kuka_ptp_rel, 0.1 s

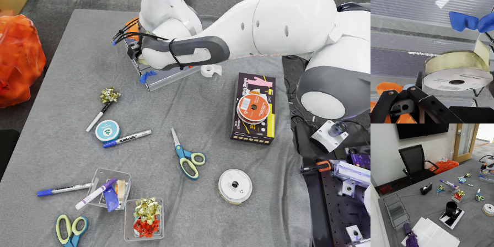R joints -29 72 -8 -50 6 145 13, 730 -489 72, 29 -25 -92, 73 68 5, 81. Camera 539 137 742, 3 -46 -89, -100 -7 0

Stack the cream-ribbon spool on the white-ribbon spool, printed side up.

PTP_REL {A1 0.72, A2 -2.86, A3 -0.26, A4 -4.48, A5 -0.14, A6 1.64, A7 0.40}
GRIP(41.5)
